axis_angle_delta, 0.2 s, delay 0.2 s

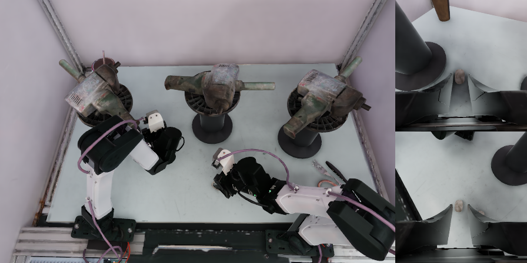R 178 -54 58, 43 74 -52, 86 -50 0, 41. L 370 204 22, 83 48 -28, 50 -87 -2, 39. Camera -192 -49 967, 52 8 -85, 8 -100 -4

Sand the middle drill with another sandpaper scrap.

right position: 0.1 0.3 -0.4; rotation: 0.64 -0.39 -0.67 1.6; gripper: 4.0
left position: 0.6 -1.1 3.5; rotation: 0.50 0.46 -0.73 8.6; gripper: 4.0
